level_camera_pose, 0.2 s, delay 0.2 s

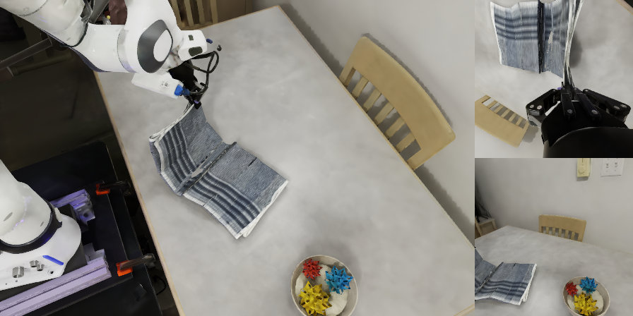R -117 786 662, 23 97 -3, -82 21 52, 10. Camera 931, 0 85 52, 100 0 0
R471696415523597497418521552010

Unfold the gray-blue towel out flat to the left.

R459715423526596493419526552000
